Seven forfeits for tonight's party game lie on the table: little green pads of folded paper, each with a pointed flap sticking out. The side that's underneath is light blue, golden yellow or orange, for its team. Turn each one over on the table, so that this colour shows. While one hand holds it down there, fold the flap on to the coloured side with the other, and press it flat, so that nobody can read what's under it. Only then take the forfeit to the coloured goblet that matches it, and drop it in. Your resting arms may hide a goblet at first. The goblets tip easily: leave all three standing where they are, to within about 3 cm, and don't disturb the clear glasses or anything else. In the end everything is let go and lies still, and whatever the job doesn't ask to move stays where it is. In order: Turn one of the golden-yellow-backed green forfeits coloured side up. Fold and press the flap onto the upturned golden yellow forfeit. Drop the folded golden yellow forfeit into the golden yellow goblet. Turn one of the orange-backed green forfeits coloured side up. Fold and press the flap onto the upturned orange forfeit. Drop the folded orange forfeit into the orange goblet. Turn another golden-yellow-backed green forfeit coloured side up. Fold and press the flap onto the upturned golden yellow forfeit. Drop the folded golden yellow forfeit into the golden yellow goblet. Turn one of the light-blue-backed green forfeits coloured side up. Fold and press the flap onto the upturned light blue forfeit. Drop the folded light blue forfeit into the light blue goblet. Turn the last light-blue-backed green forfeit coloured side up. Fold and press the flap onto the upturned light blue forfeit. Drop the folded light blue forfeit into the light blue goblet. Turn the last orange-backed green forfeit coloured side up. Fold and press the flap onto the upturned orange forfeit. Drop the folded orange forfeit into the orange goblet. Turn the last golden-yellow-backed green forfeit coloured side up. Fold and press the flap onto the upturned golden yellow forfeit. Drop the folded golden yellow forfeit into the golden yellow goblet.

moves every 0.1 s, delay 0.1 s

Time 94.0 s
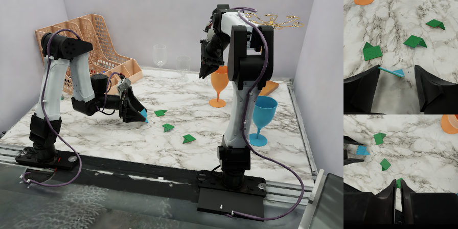C534 R525624488468583545595531510005 L473662485599511499500493400062

R427535504481515525500 L476506487493503511500
R425538506484513527500 L476505484492504517500
R429546504486510527500 L476502483498510527480
R432550504488508526500 L476504482502516536480
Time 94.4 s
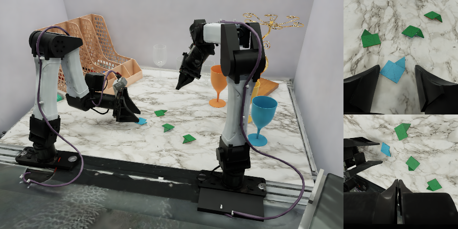C534 R503636487456584531587549491000 L467662484598520498500488401060

R444552502492505521500 L484507496508516537460
R453551501495503517500 L489507505513515538472
R466545501498502511500 L494507508515514534465
R475540500499501507500 L500505508516513528482
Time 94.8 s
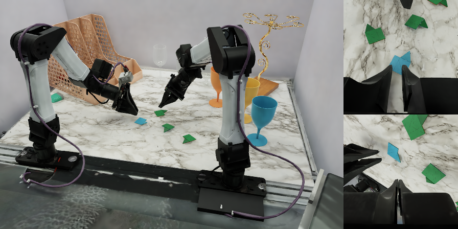C534 R488655484445580522578559480000 L466660489591542493495495400014

R485532497499501504500 L498510502510509518491
R491527493497500502500 L495519496503505511500
R495516493 L494519494500503506500
R496508495 L497514496500503503500
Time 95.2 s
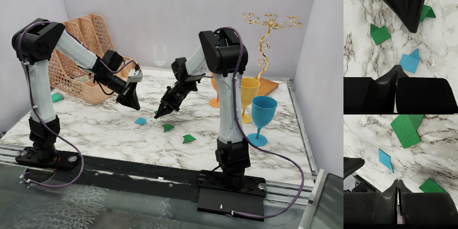C534 R485666483443580520577560477000 L468660491582557492487504401000

R496503496 L499507497501503502500
R496502496 L499504496
R496502495 L499504496
R497502495 L500504497
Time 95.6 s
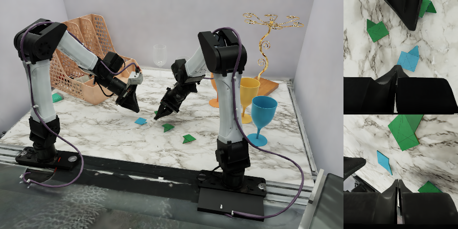C534 R484667484443580520576561477000 L467661491581559491486503401000

R498502496 L501503497
R499501498 L501503498
L501501498
hold
